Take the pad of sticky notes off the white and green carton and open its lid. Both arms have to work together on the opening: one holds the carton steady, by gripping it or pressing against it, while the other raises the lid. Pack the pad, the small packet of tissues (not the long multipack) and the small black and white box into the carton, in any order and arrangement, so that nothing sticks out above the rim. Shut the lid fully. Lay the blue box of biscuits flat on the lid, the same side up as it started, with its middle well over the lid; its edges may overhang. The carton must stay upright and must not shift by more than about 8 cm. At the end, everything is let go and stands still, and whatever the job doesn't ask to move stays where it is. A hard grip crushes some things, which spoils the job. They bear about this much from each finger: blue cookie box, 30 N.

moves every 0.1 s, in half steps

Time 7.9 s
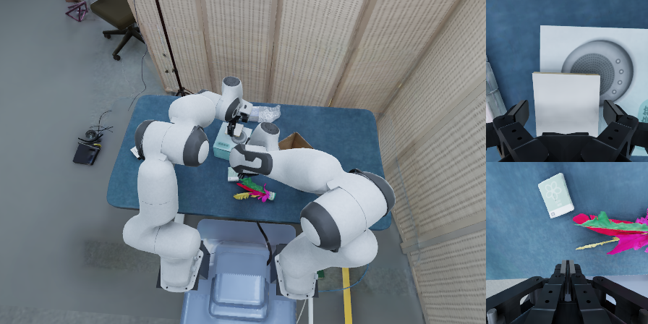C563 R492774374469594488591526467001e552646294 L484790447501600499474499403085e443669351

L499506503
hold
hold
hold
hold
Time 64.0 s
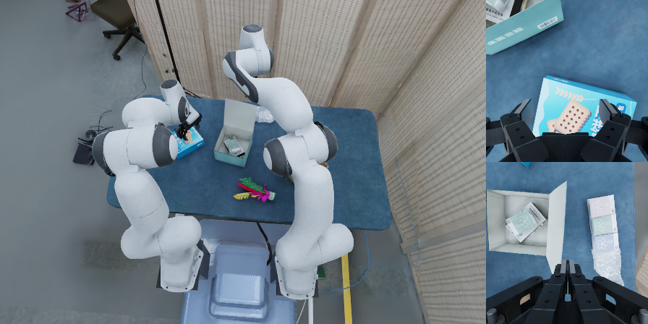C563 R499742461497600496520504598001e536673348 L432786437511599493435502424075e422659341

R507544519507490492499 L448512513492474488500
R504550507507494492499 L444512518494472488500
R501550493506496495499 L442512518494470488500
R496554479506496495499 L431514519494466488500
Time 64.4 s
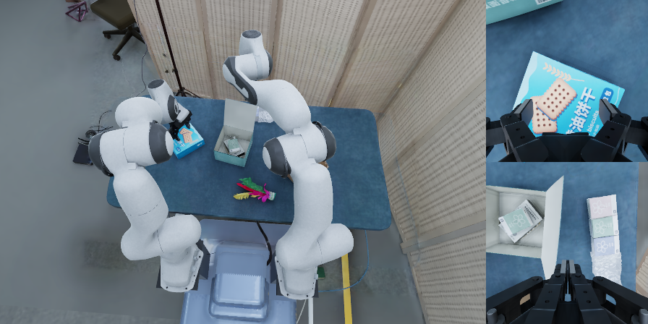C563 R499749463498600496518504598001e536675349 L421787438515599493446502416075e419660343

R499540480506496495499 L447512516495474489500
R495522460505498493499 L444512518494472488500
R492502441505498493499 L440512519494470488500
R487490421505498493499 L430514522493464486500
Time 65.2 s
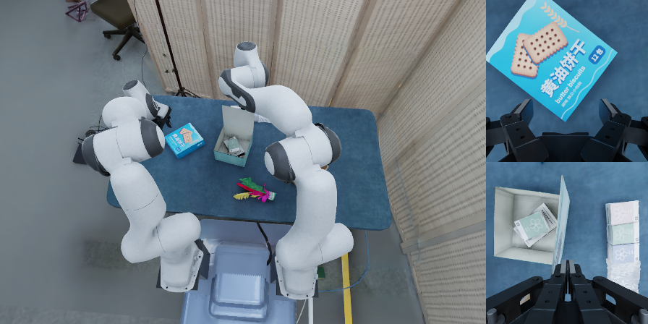C563 R494753450497600495515505599001e536667341 L398790441522597493474499403075e411665347

R496502430507504492499 L448510522496474488500
R493508420508504494499 L471508517497484490500
R491514412508504494499 L497504515497492490500
R493518416508502494499 L512502514500494491500
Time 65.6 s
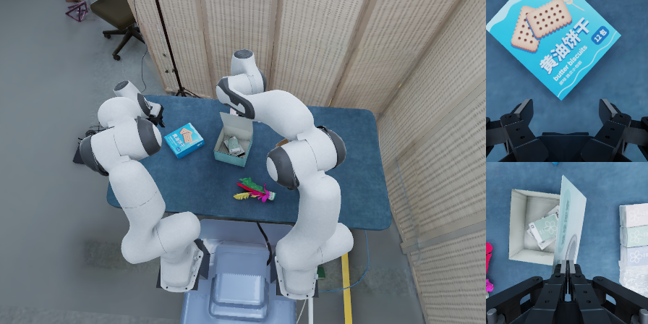C563 R491754441497600496515505599001e537662335 L391792442524597494481498402075e408668349

R491528408508502494499 L515500512500496491500
R490534406508504494499 L514500511501496493500
R493534416508504494499 L511500508501498493500
R494544418508504494499 L507500505
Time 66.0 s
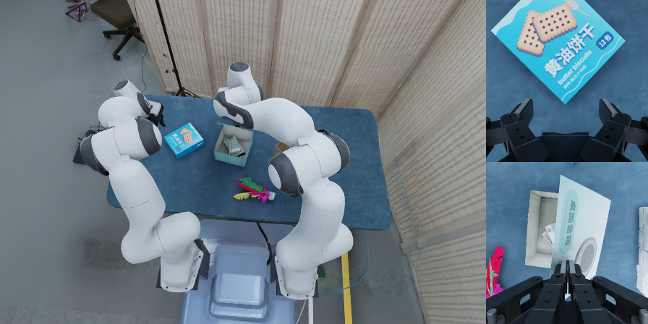C563 R487759430498600495515505599001e537658329 L392791444527596494483499401075e408668350

R495554420508502494499 L504500503
R498550429508502494499
R498560434508502494499
R498568438508502494499
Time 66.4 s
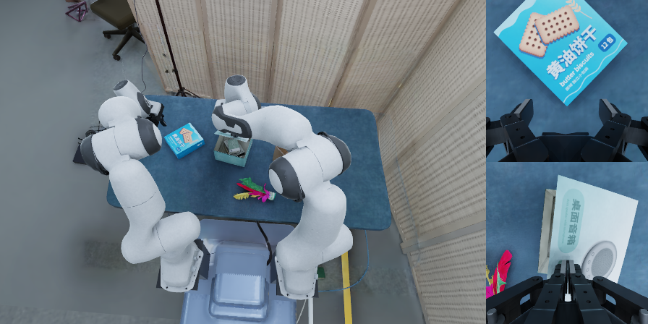C563 R485766423498600495515505599001e537657327 L393792444528596494484499401075e408669350

R499562446509502495499
R501566454509502495499
R504562464509502495499
R503560471508502494499
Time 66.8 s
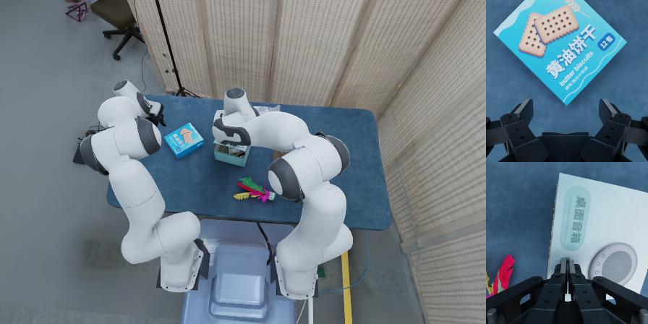C563 R485777416498600496516505599001e536657326 L393792444528596494483499401075e407669350

R503548480508502494499
R500544487507502496499
R500538491507502496499
R500536491507502496499
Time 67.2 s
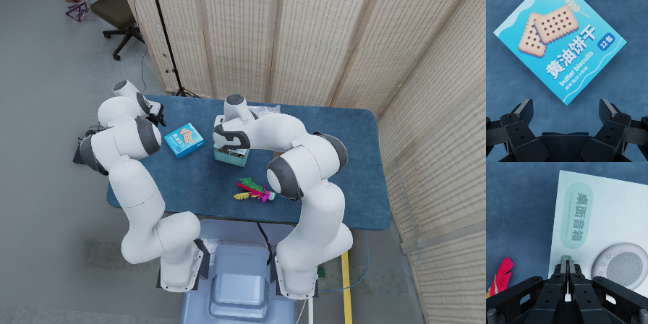C563 R485782414499600496516504599001e535658328 L393791444528596494483499401075e407669350

R501534493507502496499
R501532493507500496499
R499530494507500496499
R499528494507500496499
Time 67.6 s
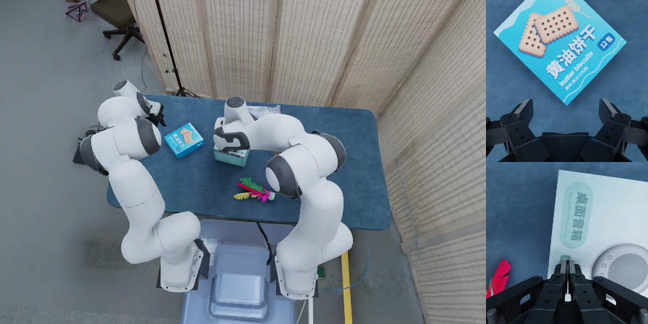C563 R485786414499600496516504599001e535659330 L393791444528596494483499401075e407669350

R498528492507500496499
R498522492507500496499
R499516494507502496499
R499512494507502496499
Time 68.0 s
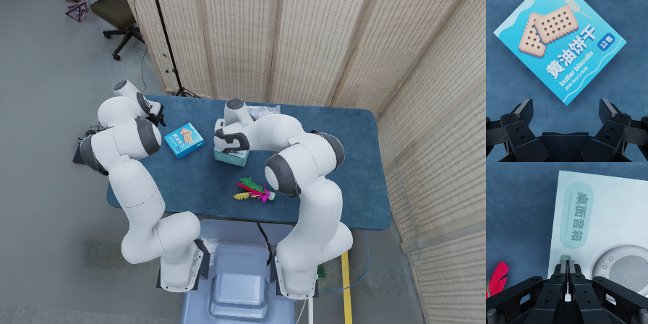C563 R485788414499600496516504599001e534659331 L393791444528596494483499401075e407669350

R499508494507502496499
R499508494507500496499
R499508494507500496499
R500506491505500497499
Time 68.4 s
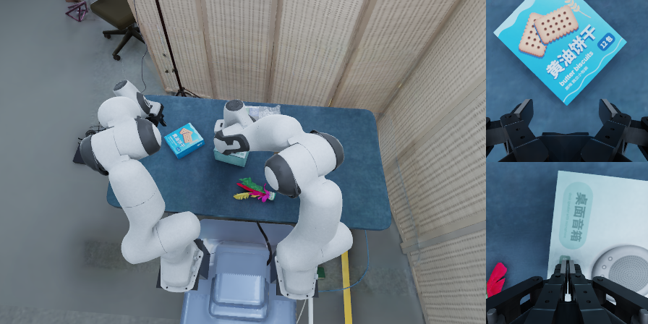C563 R484788414499600497516503599001e534659330 L393791444528596494483499401075e407669350

R501504493
R501504493
R501504493
R501504493
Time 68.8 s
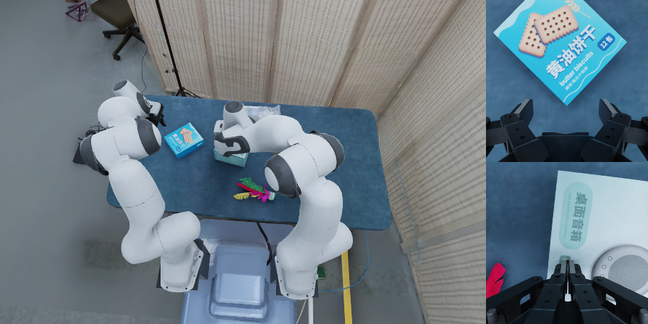C563 R484788414500600500516500599001e534659330 L393791444528596494483499401075e407669350

R501504493
R501504493
R501504493
R501504493
R501504493
R501504493
R487478502498500501540 L501522497
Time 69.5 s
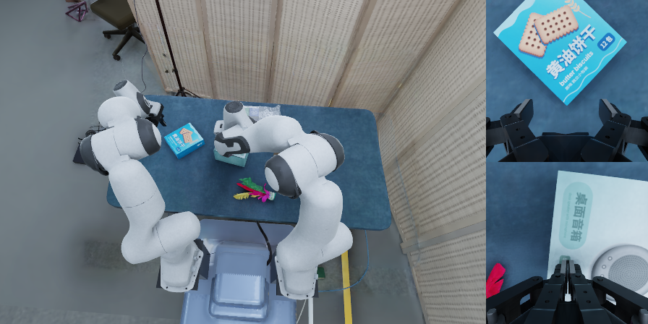C563 R484788414500600500516500599001e534659330 L393791444528596494483499401075e407669350

R472454512499500503540 L501542497
R462434517498500505540 L501556497
R442438536500500509540 L499566503
R431446553500502513540 L499568507504498503500
